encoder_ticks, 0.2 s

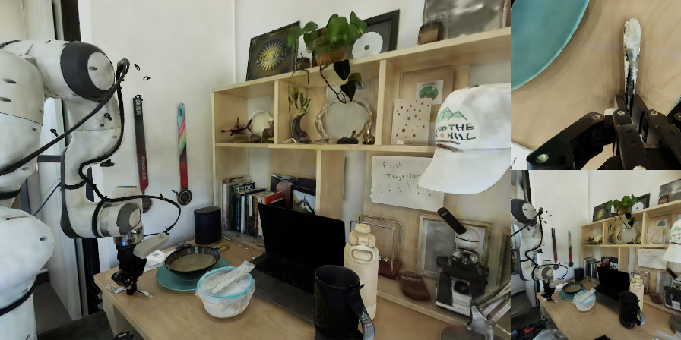R joints 28 13 13 -156 -12 168 -72, 277 277 13, 0 0 -100, -82 -57 0, 11. Camera 85 -560 504, 65 75 -12, 75 -66 0
2371,2192,2200,272,1906,3961,1223,11

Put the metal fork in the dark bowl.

2371,2193,2200,272,1904,3962,1225,0
